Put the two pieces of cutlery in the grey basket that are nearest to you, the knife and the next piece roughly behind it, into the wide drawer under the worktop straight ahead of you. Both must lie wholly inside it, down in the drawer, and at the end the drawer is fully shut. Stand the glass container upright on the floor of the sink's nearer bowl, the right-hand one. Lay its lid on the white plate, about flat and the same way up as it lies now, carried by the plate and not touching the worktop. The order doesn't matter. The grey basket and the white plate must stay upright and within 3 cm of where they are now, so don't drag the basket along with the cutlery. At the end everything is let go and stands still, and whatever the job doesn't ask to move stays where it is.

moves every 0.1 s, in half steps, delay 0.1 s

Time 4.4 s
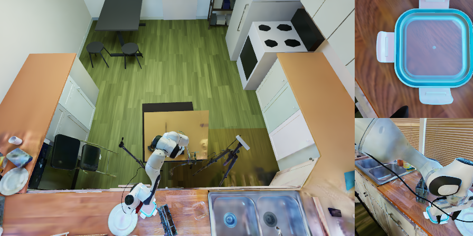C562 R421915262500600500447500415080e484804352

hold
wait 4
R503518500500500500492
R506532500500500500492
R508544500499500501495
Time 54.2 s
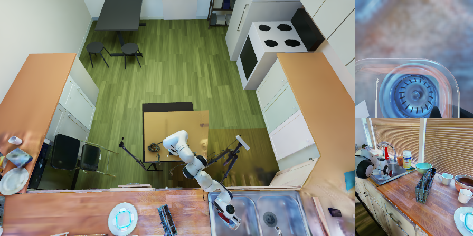C562 R624962234516597484429523567009e542852325

R499496504
R499496504
R497498506
R497498506
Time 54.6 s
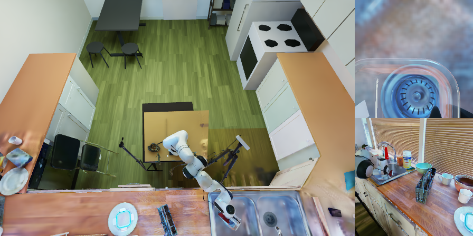C562 R624961234516597483430523568009e542852325

R499498507
R500498506
R499496504
R499496504
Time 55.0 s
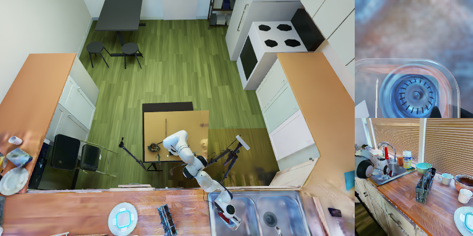C562 R624962234516597484430523568009e542852325

R499496501
R499496501
R496496501
R497496500
R497498500
R496498501
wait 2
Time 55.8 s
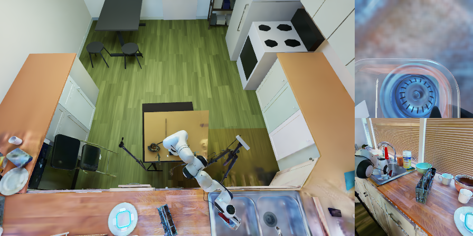C562 R624961234516597484430523568009e542852325

hold
hold
hold
hold
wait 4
